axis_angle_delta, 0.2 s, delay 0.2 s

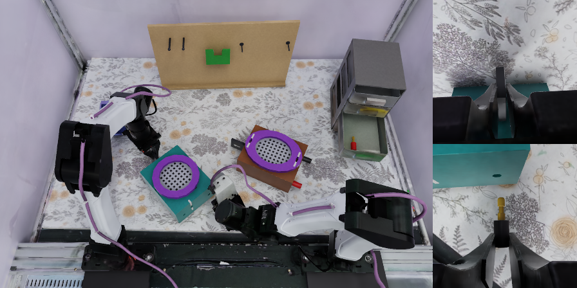R 135 10 37, 59 47 -66, 63 -78 0, 16. L 320 240 44, 3 2 -100, 67 -75 0, 10. Camera -173 12 972, 50 2 -87, 1 -100 -2

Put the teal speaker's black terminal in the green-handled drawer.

right position: -0.3 -0.4 0.1; rotation: 0.62 0.06 0.78 0.6; gripper: 1.3
left position: 0.8 0.5 0.2; rotation: 0.56 -0.83 -0.03 1.8; gripper: 0.0
